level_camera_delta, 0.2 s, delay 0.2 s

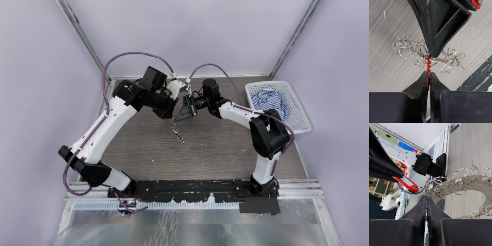R -49 633 386, -95 6 -31, -13 83 55, 2. L -76 585 374, 46 83 32, 66 -8 -75, 4. Camera 856, -2 87 49, 100 3 0

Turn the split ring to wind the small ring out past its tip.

R504501506501504500498 L510501502519530513496
